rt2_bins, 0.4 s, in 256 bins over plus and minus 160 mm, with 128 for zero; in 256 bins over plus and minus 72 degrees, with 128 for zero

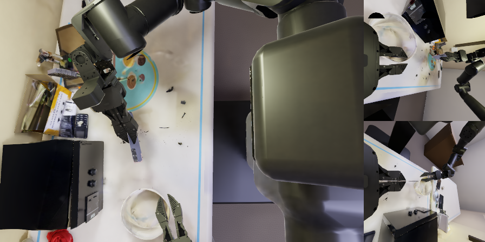R 353 -14 170, -31 68 -66, 95 25 -19, 2. L 260 177 71, 30 -83 -47, -94 -34 0, 21. Camera 209 43 788, 0 -17 -98, -100 0 0

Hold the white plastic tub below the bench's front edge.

0 128 128 128 128 128 128 255 128 128 129 128 128 128 255
